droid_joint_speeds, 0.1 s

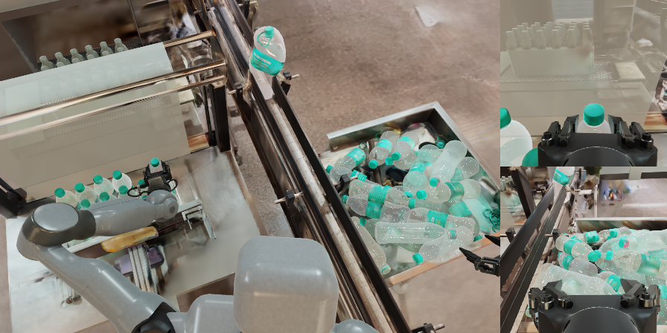R joints 24 -39 -38 91 56 -32 -80, 287 -575 306, 71 39 -59, 47 -88 -3, 89. L joints 116 37 -54 -110 -124 -24 -51, 609 397 104, 82 34 -45, 38 -92 -1, 46. Camera -127 5 1296, 53 3 -85, 6 -100 0

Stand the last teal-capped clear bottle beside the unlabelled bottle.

[0.00, 0.00, 0.00, 0.00, 0.00, 0.00, 0.00, 0.00, -0.20, -0.09, 0.05, -0.18, 0.05, 0.02, -0.07, 0.32]
